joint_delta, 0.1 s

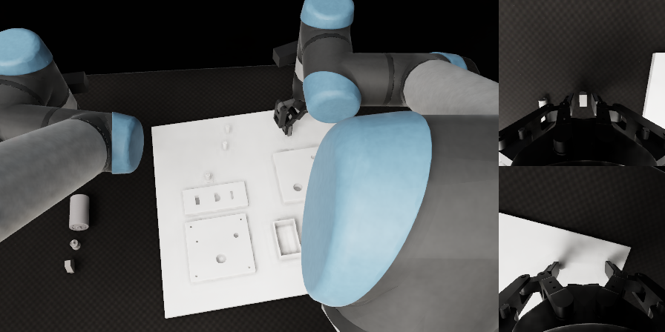R joints -181 -51 88 -127 -90 -25, 681 -129 18, 0 0 -100, 40 -92 0, 78. L joints -188 -63 107 -134 -90 -16, 590 298 32, 0 0 -100, 14 -99 0, 30. Camera 153 -8 760, 50 0 -87, -1 -100 0

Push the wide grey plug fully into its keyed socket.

R500500500500500500501 L500500500500500494470
